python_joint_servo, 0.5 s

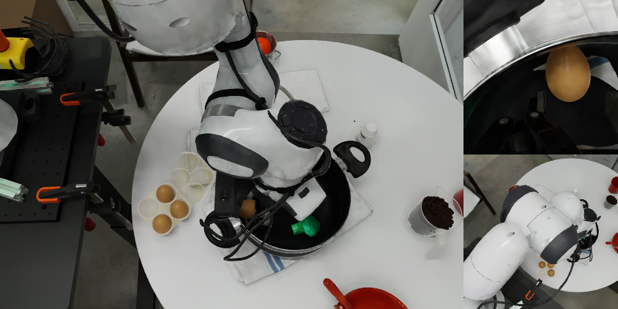R joints -9 54 -2 -114 8 161 -12, 506 -105 59, -14 4 -99, 10 99 3, 55. Camera 451 -351 765, 0 46 -89, 100 -6 -2
arm.servo_j([-0.159, 0.940, -0.037, -1.986, 0.137, 2.806, -0.214])
arm.gripper.move(0.055)

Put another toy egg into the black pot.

arm.servo_j([-0.115, 0.586, -0.112, -2.277, 0.101, 2.676, -0.210])
arm.gripper.move(0.054)
